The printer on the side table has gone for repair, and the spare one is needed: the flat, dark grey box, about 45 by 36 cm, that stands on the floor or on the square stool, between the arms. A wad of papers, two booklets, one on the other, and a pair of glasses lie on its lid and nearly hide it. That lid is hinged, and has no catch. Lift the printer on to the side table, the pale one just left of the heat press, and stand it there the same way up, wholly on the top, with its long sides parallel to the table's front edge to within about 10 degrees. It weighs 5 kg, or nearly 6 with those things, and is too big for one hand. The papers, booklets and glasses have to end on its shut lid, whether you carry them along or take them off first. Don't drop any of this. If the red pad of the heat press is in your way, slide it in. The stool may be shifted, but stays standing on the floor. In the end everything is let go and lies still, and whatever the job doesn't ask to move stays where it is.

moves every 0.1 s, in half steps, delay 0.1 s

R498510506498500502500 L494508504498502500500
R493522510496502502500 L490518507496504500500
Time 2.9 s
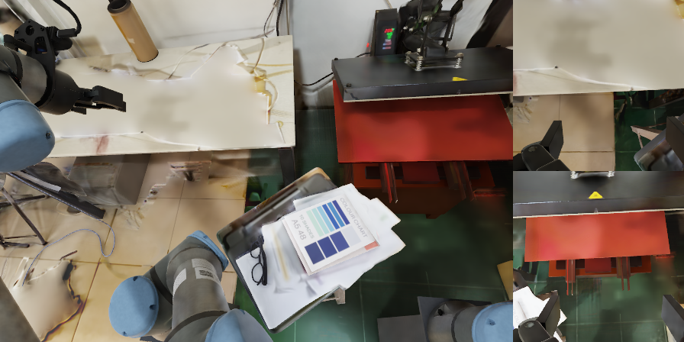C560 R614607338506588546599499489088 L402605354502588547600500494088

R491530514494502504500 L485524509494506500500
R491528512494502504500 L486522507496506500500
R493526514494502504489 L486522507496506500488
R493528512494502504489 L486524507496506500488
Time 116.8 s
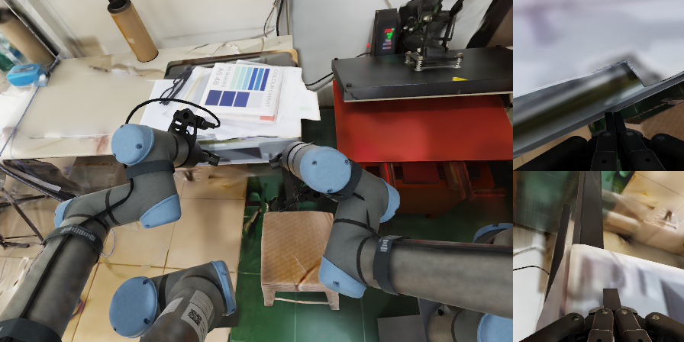C560 R495666356477576561407500464001 L442667357519588543591500459002

L505500482
L505502490
hold
hold
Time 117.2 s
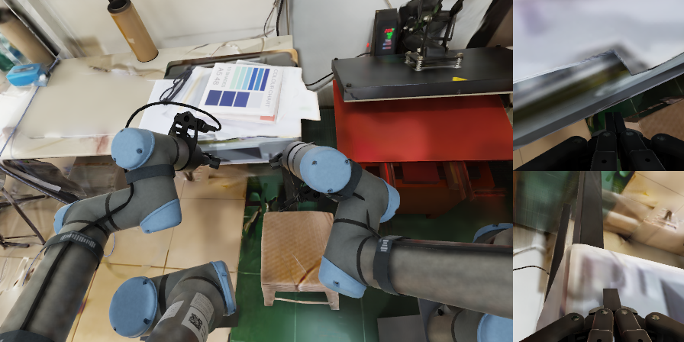C560 R495666356477576561407500465001 L443666355519588543591500459002

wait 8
R498500492502494496500 L498500494500502504498
R499500486502490492500 L497500486502506508498
R497500478507480484500 L497500480503510514498
R499500476509474481500 L497500478505512516498
R499500478511470477500 L497500480505512520498
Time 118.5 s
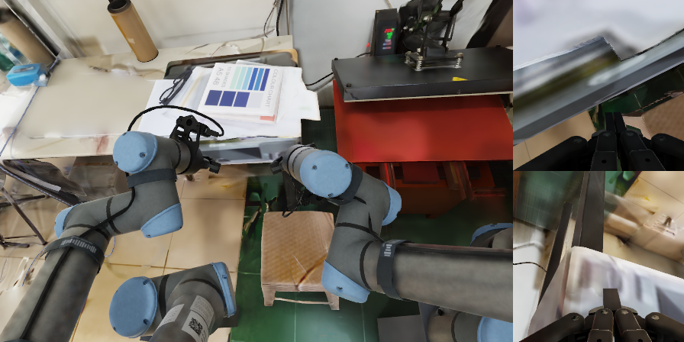C560 R495667353477576561410507457001 L443667352516589543589506455002

R499500482509470477500 L497500484505512520498
R499500486509472477500 L499500488505512522498
R501502488509470477500 L498500492505514520498
R502502492511470477500 L498502496505514520498
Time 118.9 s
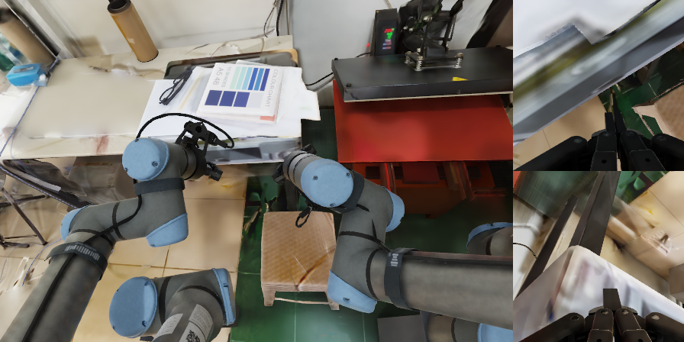C560 R495667350477576561421523443001 L442667349508589544584518449002

R502502494511470477500 L498502498505514520498
R502500494511472477500 L500502498507512520498
R502500496509472477500 L500502500507514520498
R502500498509470477500 L500502502505512520498
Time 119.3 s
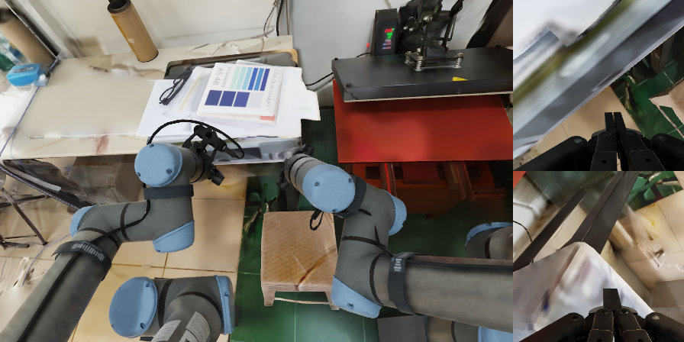C560 R495667349477575562438538432001 L442668349500588547576530443002

R504502498509470479500 L500502502505514520498
R504502500509470479500 L502500502505512520498
R506502500509472479500 L500500504505514520498
R504502502511472477500 L502502504505512520498
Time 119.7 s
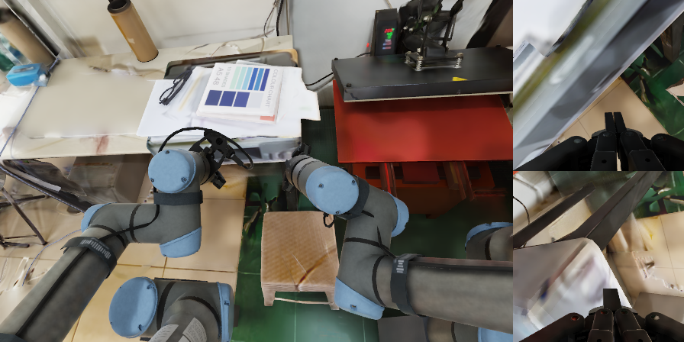C560 R496668349476575562458550424001 L442668349493586550567541438002

R506502502511472477500 L502500506505514520498
R504502502511470477500 L502502506505512520498
R504502502509470477500 L502502508505514520498
R504502504509470477500 L502500508507512520498
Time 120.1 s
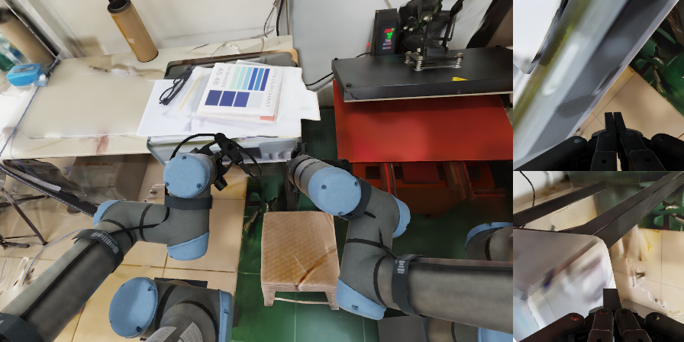C560 R497668349476574563480560422001 L442669350486584553556551434002

R504504506509472477500 L502502508505514520498
R504504508509472477500 L499500510505512520498
R503504510509472479500 L497502512505514520498
R502502508507480486500 L499500510503508514498
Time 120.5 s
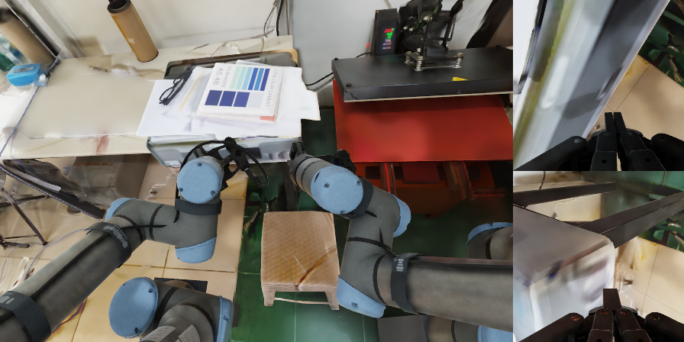C560 R497669350476574563503566425001 L442669351480580557543559432002

R500500508505486490500 L498500508503506510498
R498500508505490490500 L499498510502504508498
R497500510505488488500 L497498510503506510498
R498500508505488490500 L499500510502506508498
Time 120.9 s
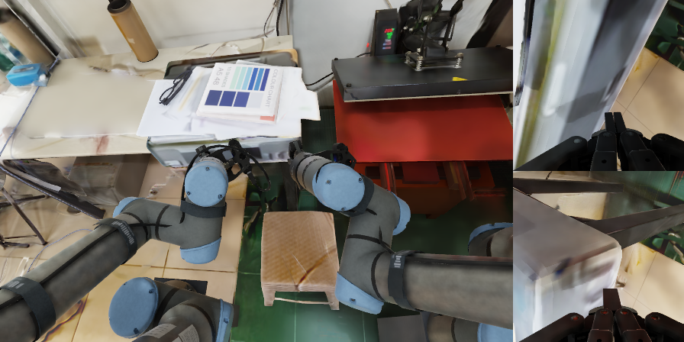C560 R497669351475573563516567428001 L442669353477577559536563431002

R498500508502490494500 L498498508502506506498
R498500506502492494500 L498500506502504504498
R498500506502494496500 L498498506502502504498
R498498506502494496500 L498498506
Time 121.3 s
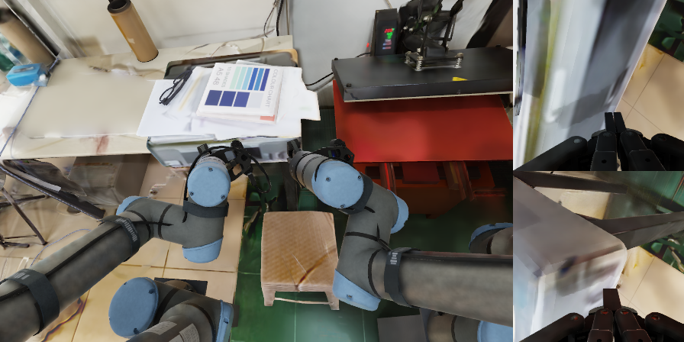C560 R497669352475573563523568430001 L442669354476576560531565431002

R496498508502496496500 L498498508502502504498
R496498508502496496500 L498498508
R498500506 L498498506502502504498
R498500504 L498498504
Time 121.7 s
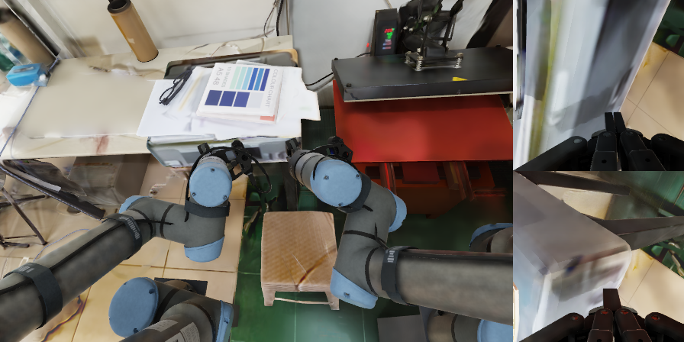C560 R497669353475573563527568432001 L441669355474575561529566431002

R498500506 L498498506
R498500506 L498498508
R496498506 L500498508
R498498504 L500498506
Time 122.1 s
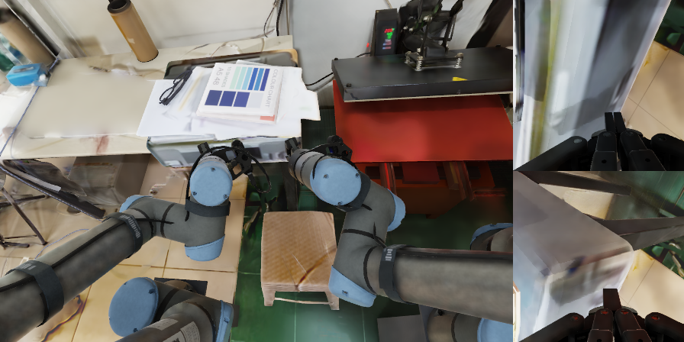C560 R497669354475573563527568432001 L441669356474575561528567431002

R496498506 L500498506
R498500506 L498496506
R498500504 L498496506
L500496504
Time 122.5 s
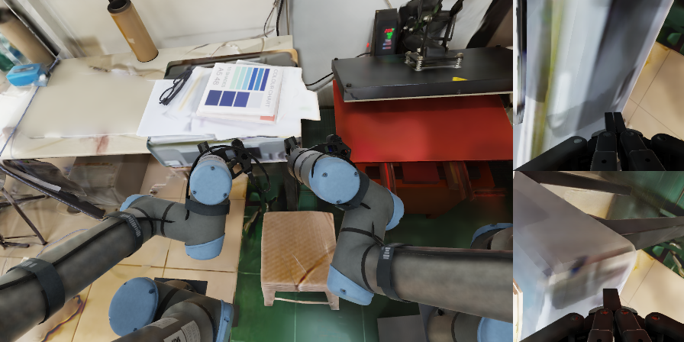C560 R496669355475573563527568432001 L441669356474575561528567431002

L500498502
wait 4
R498498504 L500498504
R498498504 L500498504
R498498506 L500498506
R500498504 L500498504
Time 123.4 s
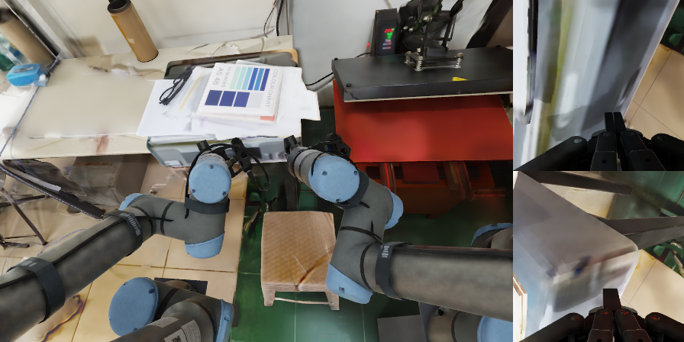C560 R496669355475573563527568432001 L441669357474574562529567431002

R500498504 L498498506
R500496504 L498496504
R498494504 L498496504
R498492506 L498494504
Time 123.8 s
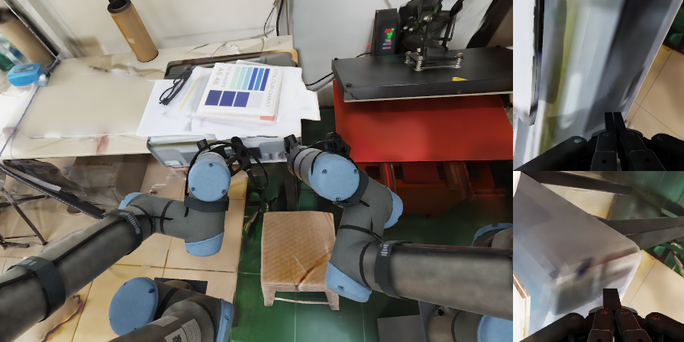C560 R496669356475573563527568432001 L440669358474574561529567431002

R498492504 L498494506
R500494504 L498494504
hold
hold
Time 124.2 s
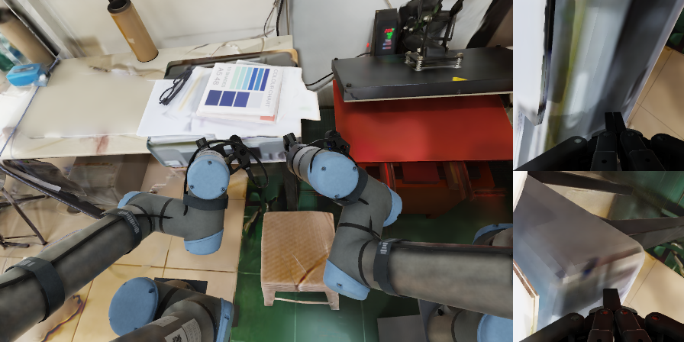C560 R496668357475573563527568432000 L440668358474575561528567431002

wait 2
R500496502 L500496504
R498494504 L498494506
R498494506 L498494506
R500500500 L500500500
L500500500
R505500490
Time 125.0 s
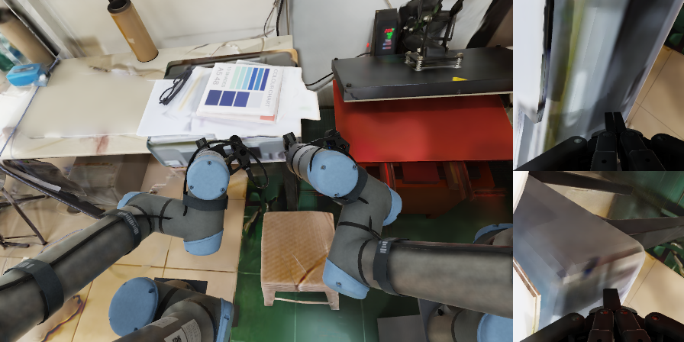C560 R496668357475573563528568432000 L440668358474575561529567431002

R502500492
R500500494
hold
hold
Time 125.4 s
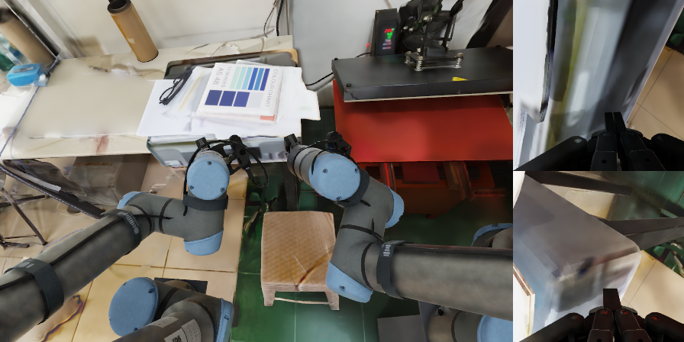C560 R496668356475573563527568432001 L440668358474574562529567431002

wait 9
R500504492 L498506492500502502498
R499510484502502502500 L499510484502502504498
R499520480502504506500 L499518482504504506498
R499526484504504508500 L499524486504504506498
R499532486502504508500 L497530488504506508498
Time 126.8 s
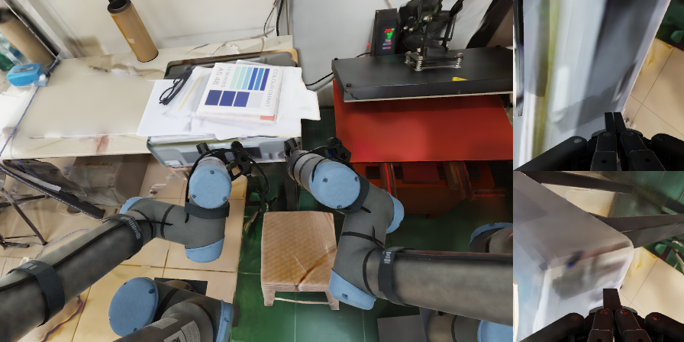C560 R496670353474572564524570432001 L440670355473573563526568432002

R499522490 L498522492502504506498
R500522494502504504500 L500522494504504506498
R500526496504504506500 L500524498504504506498
R500536496504506508500 L498534496504506508498
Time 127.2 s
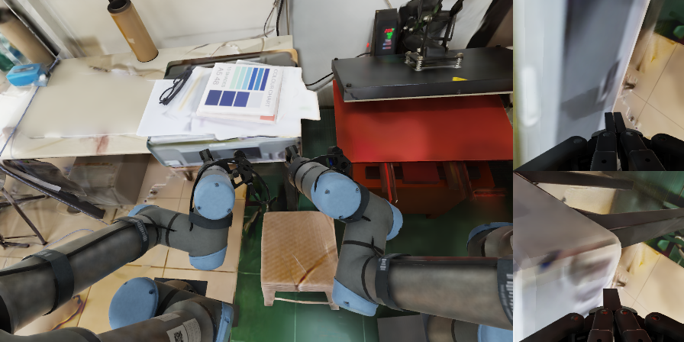C560 R495674352472570566520571433001 L440674354472571565521571432002

R500524498502504506500 L498522498502504506498
R500522500502504504500 L500522500502504506498
R500524500504504504500 L500524502504504506498
R500534500504504506500 L500534502504506508498
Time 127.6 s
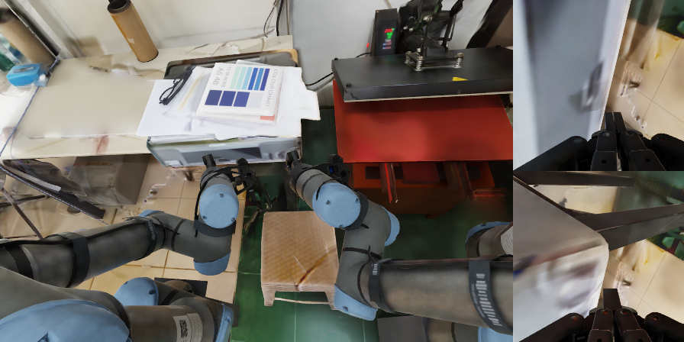C560 R495678352471567568515573434001 L439678354471568567516573433002

R502534502504504508500 L500534502506506508498
R502534504504504508500 L500532504503506510498
R502532504504506508500 L500530504503506510498
R500520502502504504500 L500518502502504506498
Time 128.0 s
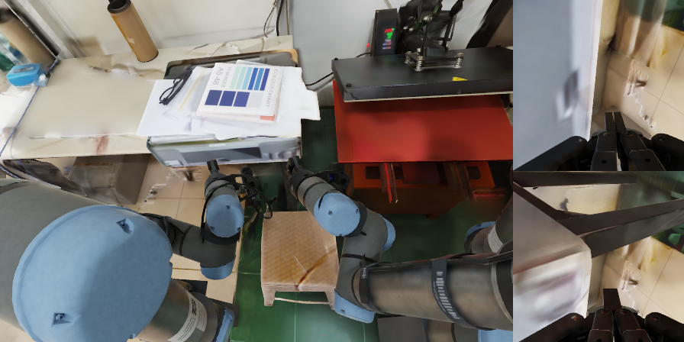C560 R495684352470564571510576435001 L439684354470565570510575435002

R502518504502504504500 L500516504504504504498
R502516508502504506500 L500516508504504506498
R501520512504504508500 L499520512504504508498
R503518512502504506500 L501518512502504506498
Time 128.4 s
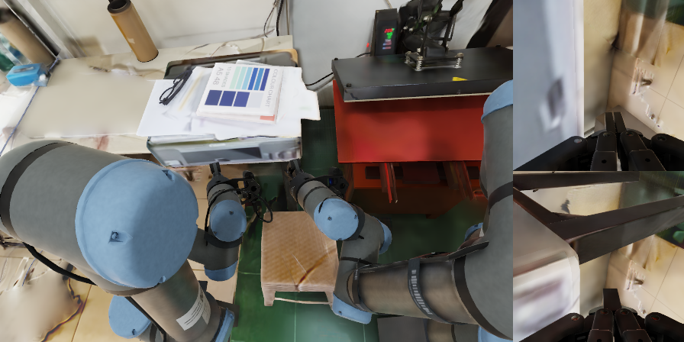C560 R494687353469562572505577436001 L439688355469562572505577436002

R504514508 L502512508502504504498
R501508510502502502500 L501508510
R501504512502502504500 L499502512502502504498
R501502516 L499502516
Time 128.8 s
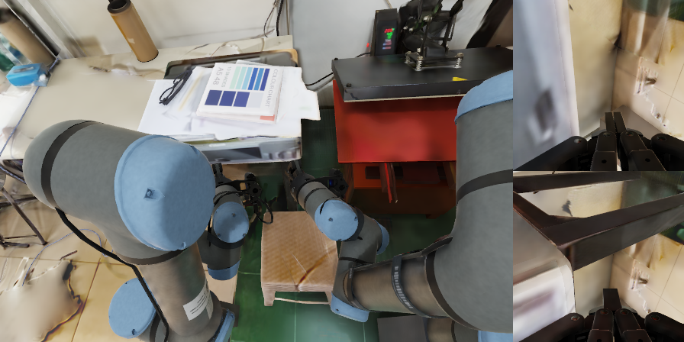C560 R494690355469560573502578437001 L439690356469561573502577437002

R503502514 L499502514
R501502512502502502500 L501502514502502502498
R501504512 L501502512
R501502510 L499502510
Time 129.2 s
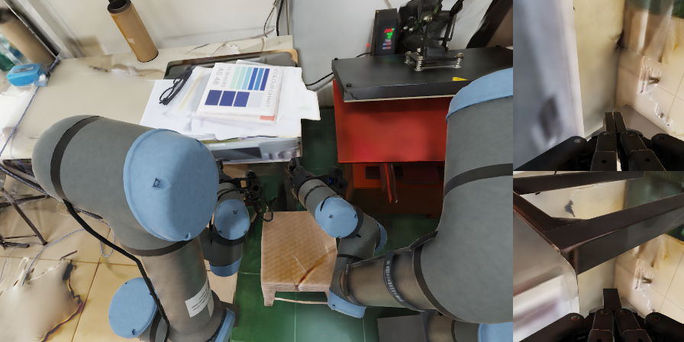C560 R494690357468559574500578438001 L439690359469559574500578437002

R502500508 L500500508
R502500506 L500500508
R502500508 L502500508
R502500508 L500498508
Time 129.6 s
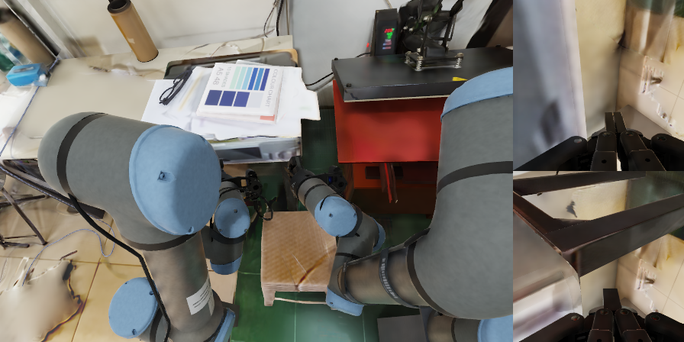C560 R494690358468559574499578438001 L439690360469559574499578438002

R502500508 L500500508502500502498
R502500506 L500498508
R502500506 L500500508
R502500506500502502500 L502498508
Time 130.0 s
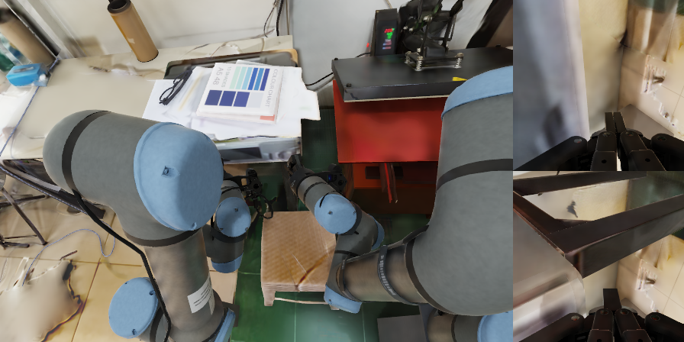C560 R494690359468559575499578438001 L439690361468558575499579438002

R502500506 L500498506
R504500506 L500500506
R504500506 L500498506
R502500506 L500498508
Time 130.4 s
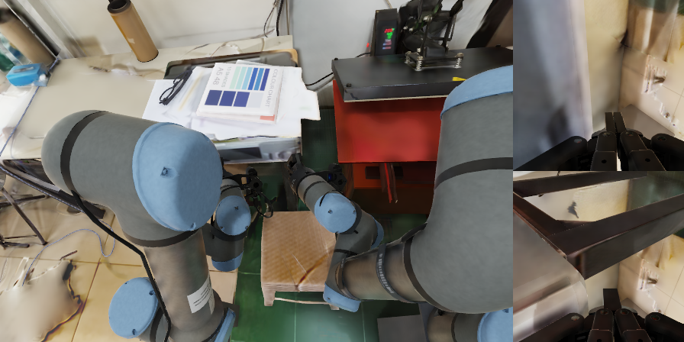C560 R494690360468558575498578438001 L439690362468558575499579438002

R502500506 L500498508
R502498506 L500498508
R502500504 L502498506
L502496506
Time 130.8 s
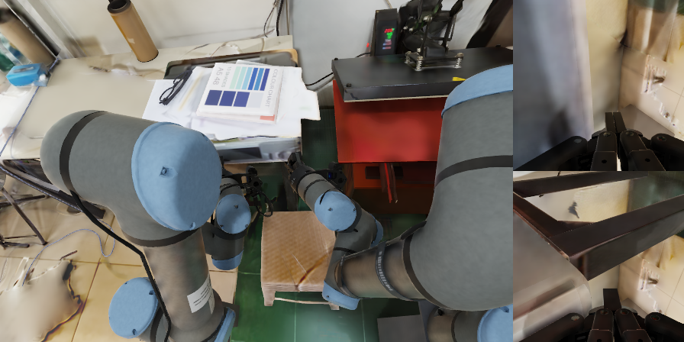C560 R494689361468558575498578438001 L439690363468559574498578438002

L502496504
L500496504
L500496504
L500496504
L502496504
L502496504
L500496504
L500496504
L502496504
L500496504
L500496504
R502498504 L500496508
R500496506 L501494510
R500494506 L499492512
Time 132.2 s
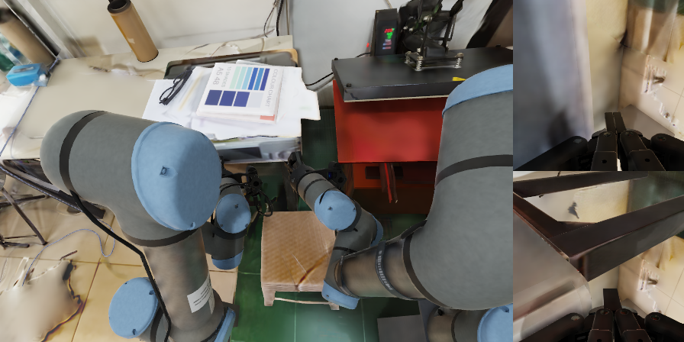C560 R494690362469559575498578438000 L439690363468559574498578438002

R498490504 L499488510
R498490504 L498486508
R498490504 L500486508
R498492504 L498488508
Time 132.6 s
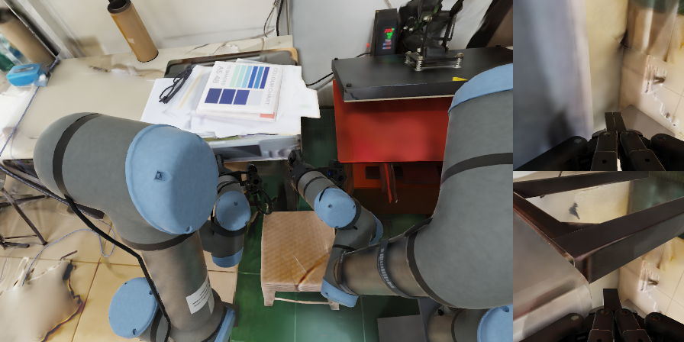C560 R495689363469559575498578438000 L439689364468559574498578437002

R498490502 L498488508
R496490502 L498488508
R498490502 L498488508
R496490504 L498488508
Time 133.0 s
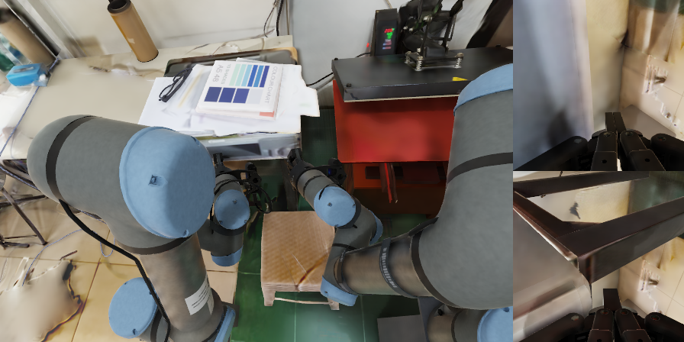C560 R494688363469559575499578438000 L439688364468559574498578437002

R498490504 L500488508
R498490504 L498488506
R498490504 L500488506
R496490504 L498488508
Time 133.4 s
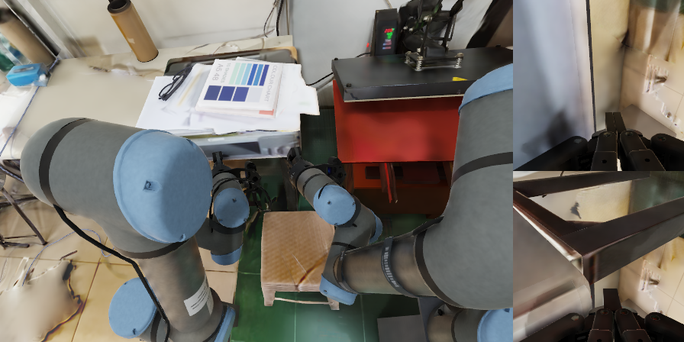C560 R494687363469559575498578438000 L439687365468559574498578437002

R496490504 L498488508
R496488504 L498486508
R496488504 L498486508
R496488506 L498486508
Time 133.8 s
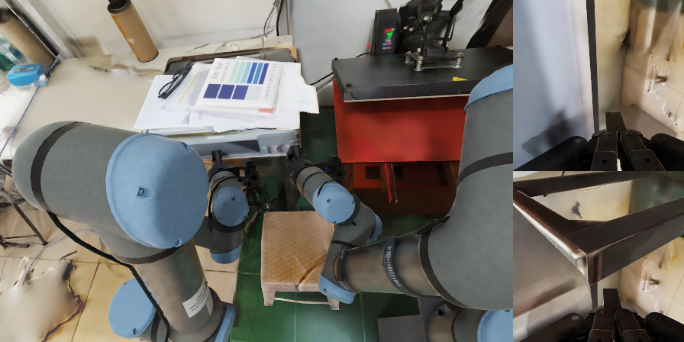C560 R494685364469559575498578438000 L439686366468559574498578437002

R496488506 L497486510
R496486508 L497484510
R496486506 L495484510
R494486508 L495484510
